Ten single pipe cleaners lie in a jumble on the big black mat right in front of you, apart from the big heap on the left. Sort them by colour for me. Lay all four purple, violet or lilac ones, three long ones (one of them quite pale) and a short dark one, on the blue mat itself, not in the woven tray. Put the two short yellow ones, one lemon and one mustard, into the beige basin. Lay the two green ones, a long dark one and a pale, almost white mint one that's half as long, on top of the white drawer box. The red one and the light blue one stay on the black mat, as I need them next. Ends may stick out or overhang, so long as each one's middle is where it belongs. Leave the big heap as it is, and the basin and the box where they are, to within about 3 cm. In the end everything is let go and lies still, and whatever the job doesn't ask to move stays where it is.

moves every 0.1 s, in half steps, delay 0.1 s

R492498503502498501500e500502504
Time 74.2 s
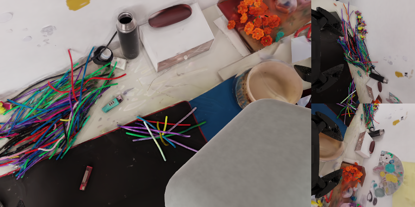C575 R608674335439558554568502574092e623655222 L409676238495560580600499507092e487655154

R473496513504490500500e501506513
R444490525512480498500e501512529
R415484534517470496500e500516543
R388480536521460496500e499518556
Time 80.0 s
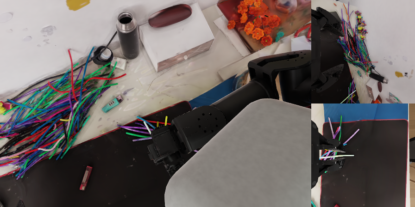C575 R511717265500600500409500458019e589647302 L409676238495560580600499507092e487655154

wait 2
R501512498493500497500
R502524494486500492500
R500520500488500493500
R498518499487500495500e486482518
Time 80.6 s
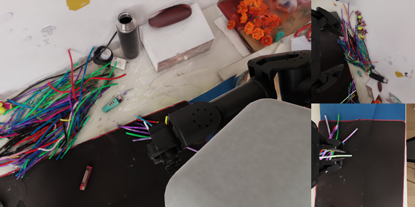C575 R512720264504600493410501457019e588646302 L409676238495560580600499507092e487655154

R499524497483500493500e484478519
R501528503484500491500
R500524500488500493500
R500520500494500498500
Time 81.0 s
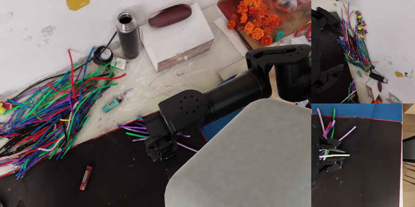C575 R512725264509598482410500457019e586644304 L409676238495560580600499507092e487655154

R498520499
R501514498
R502512496e493494506
R500510496e493492508
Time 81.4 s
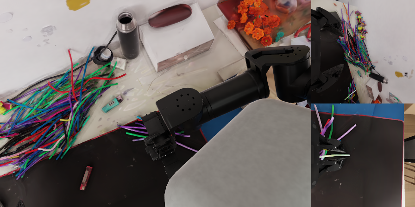C575 R512728264508598481410499457019e585644304 L409676238495560580600499507092e487655154

R502506501501500498495
R502502501500500500495
R502502501498500499494
R502502501498500499494
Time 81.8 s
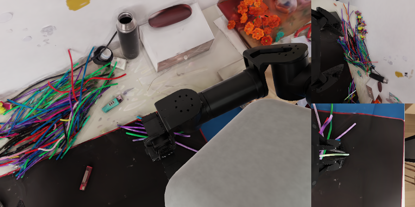C575 R511728263508598481410499457015e584644305 L409676238495560580600499507092e487655154

R502502501501502498495
R502502501501500498495
R503502499500500500495
R503504499500500500495
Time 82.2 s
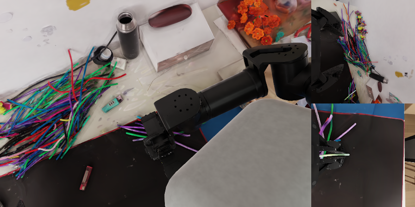C575 R511728264509598481410500457007e584644305 L409676238495560580600499507092e487655154

R504502500500500500495
R503502499500500500495
R503502499
hold
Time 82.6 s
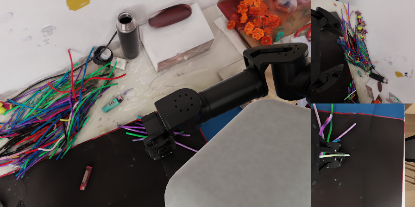C575 R511728264508598481410499457004e584644305 L409676238495560580600499507092e487655154

R503496499500500500507
R503488499
R501476498
R494468498
R492464503
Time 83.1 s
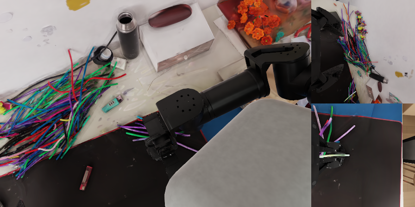C575 R513725263510598481410501457005e585643305 L409676238495560580600499507092e487655154

R492464503
R492466503e493478517
R493478501e492482514
R494490504
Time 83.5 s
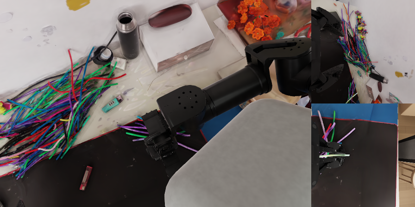C575 R512720264509598481410500457005e585641307 L409676238495560580600499507092e487655154

R496496500
R496496500
R496496500
R496496500
R496496500
R497496501
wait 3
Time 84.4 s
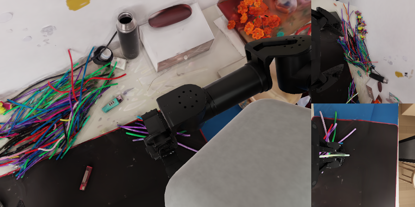C575 R512719264509598481410500457005e585640308 L409676238495560580600499507092e487655154

hold
R493498508500504500500e498500499
R475492531499518502500e503502499
R455486564498536504500e507504499
R443478598498552506500e512506496
R439472628497564507500e517506496
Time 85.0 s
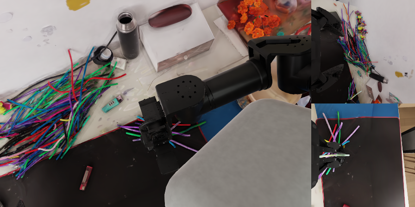C575 R504716275502598479402497479005e586640307 L409676238495560580600499507092e487655154

R446466653495574507500e519506495
R464464673491582507500e524506495
R489462686488586508500e528506494
R515466690486588507500e530506495
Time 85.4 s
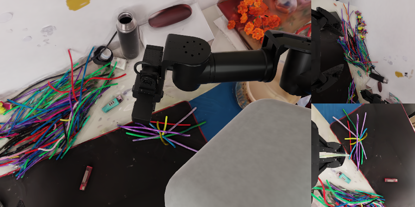C575 R496709309484596478406492534005e590641307 L409676238495560580600499507092e487655154

R538470677483586506500e530506495
R555478661482580508500e528504494
R567484638483570506500e528504494
R569490610485558505500e524504495
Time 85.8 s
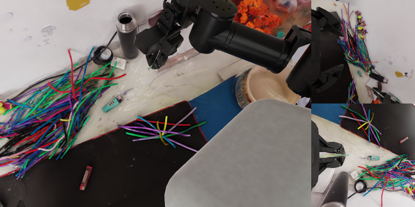C575 R505703343468593481440496580005e595642306 L409676238495560580600499507092e487655154

R555494577487542505500e517504494
R536500543490526503500e510504496
R517504516496510500500e503502497
R504504500
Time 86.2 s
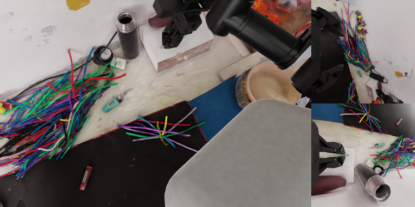C575 R513702354462591483458500591005e598642305 L409676238495560580600499507092e487655154

R502504496
R502504496
R501504498
R501504498
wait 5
R499510497
R500518500
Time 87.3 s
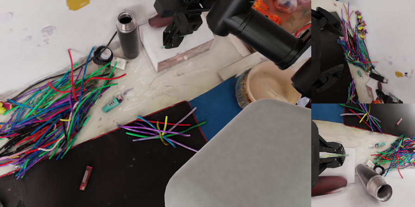C575 R513703353462591482457500591005e598643305 L409676238495560580600499507092e487655154

R500522500
R500520500
R499512497
R501508498
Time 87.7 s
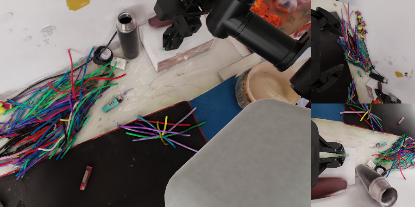C575 R513707353462591482458500591005e598643305 L409676238495560580600499507092e487655154

R498506499
R498506499500500500514
R498504499500500500513
R500490500500500500511
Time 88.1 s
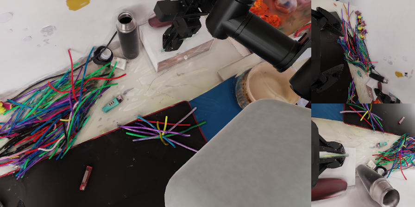C575 R513707353462591482458500591014e598643305 L409676238495560580600499507092e487655154

R500478500500500500505
R499468502
R500464504
R500468506e512482513
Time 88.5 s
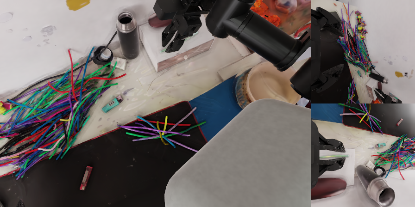C575 R513703352462591481457501590018e598642305 L409676238495560580600499507092e487655154

R500480506e510484513
R500492504
hold
hold
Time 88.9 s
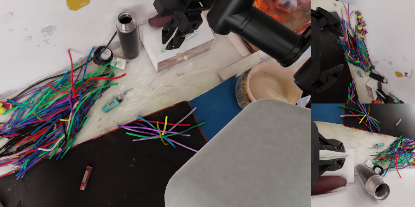C575 R513701353462591482457500590018e599641307 L409676238495560580600499507092e487655154

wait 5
R496498500502498501500e500500500
R482494497508488501500e497496503
R460488488516474502500e488492508
R439480479525462502500e482488512
R421474466532452502500e475486514
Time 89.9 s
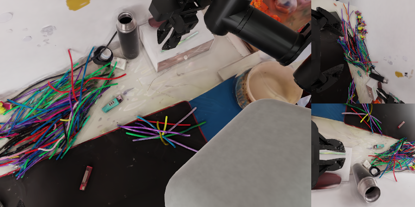C575 R506698351464592486444490582018e597639308 L409676238495560580600499507092e487655154

R408472450537440504500e472482517
R404472433539430505500e468478519
R407476415542424504500e466472521
R414482398542418504500e463468522
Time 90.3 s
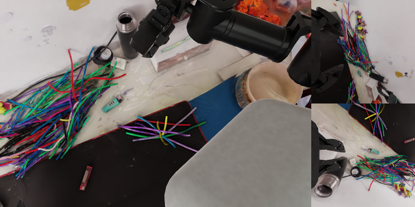C575 R488693339464593496415470542018e591635312 L409676238495560580600499507092e487655154

R429494378539412501500e463466522
R452506368538408498500e461464521
R481520362535406495500e466462519
R513534367532408491500e469460518
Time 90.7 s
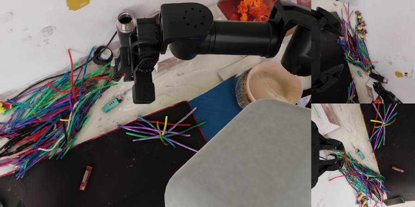C575 R477694313467594498409467473018e584628316 L409676238495560580600499507092e487655154

R542544377527410487500e472458517
R570552392522412483500e472458515
R589554413519420480500e475460514
R603552438518428477500e478462511
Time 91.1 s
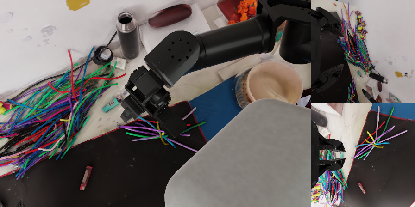C575 R490703290479598496441484421018e579620319 L409676238495560580600499507092e487655154

R608546458514436476500e481466510
R603538475512446477500e484470507
R589528489510458480500e489474506
R569518496506468485500e491480505
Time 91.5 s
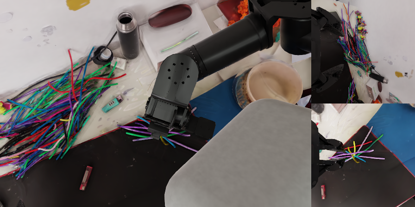C575 R511711283496600499475498403018e576614320 L409676238495560580600499507092e487655154

R540510501504482491500e495488502
R514504502502492496500e497496501
hold
hold
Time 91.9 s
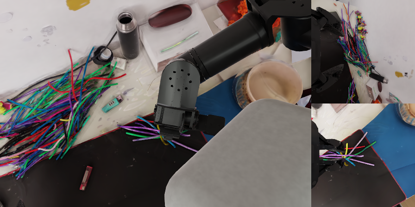C575 R516713283500600499483499402018e575612321 L409676238495560580600499507092e487655154

hold
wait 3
R500512500
R500524500
R502530496
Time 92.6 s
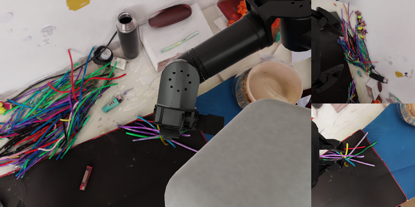C575 R515715284500600500483500401018e575613320 L409676238495560580600499507092e487655154

R502532494500502500500
R502526496
R503518497
R503514499
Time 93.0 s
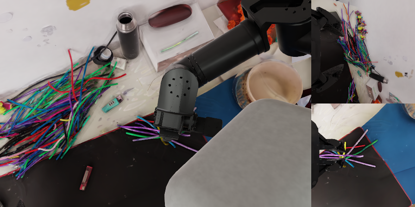C575 R516719284500600500483500402018e575616319 L409676238495560580600499507092e487655154

R503510499498500499495
R502504496498500499495
R501502498501500498494
R501500498501500498494
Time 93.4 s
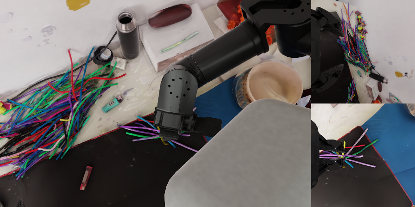C575 R516720284500600500483500401014e575617319 L409676238495560580600499507092e487655154

R503500499500500500495
R502502501500502500495
R503502499500502500495
R501500498500500500495
